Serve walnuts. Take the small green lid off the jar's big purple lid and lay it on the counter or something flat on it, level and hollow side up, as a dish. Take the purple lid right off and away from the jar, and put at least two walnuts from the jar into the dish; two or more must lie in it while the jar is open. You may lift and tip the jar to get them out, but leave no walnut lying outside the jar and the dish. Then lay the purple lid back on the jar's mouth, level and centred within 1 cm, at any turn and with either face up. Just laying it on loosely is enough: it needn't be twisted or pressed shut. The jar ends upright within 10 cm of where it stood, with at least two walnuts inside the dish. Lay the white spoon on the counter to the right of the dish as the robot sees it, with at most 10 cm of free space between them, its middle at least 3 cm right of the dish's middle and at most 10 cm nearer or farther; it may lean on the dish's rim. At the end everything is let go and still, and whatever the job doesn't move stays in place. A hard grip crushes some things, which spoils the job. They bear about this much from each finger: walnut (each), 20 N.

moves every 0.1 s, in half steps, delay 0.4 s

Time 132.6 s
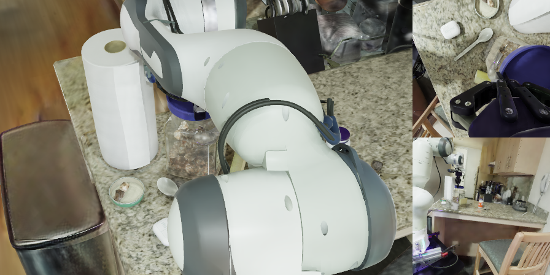C545 R499683447500600500486500599002e521608329

hold
hold
hold
hold
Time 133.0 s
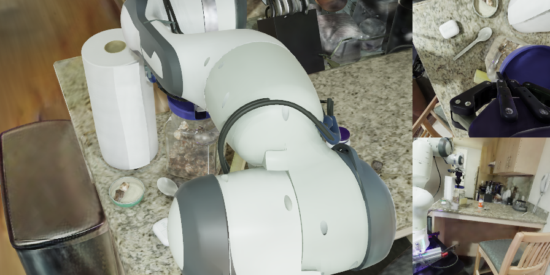C545 R499683447500600500486500599002e520608329

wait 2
R501502498500500500521
R501502498500500500521
R501500498500500500519
R500496500500500500510
R500476500
R498458499
R505428491
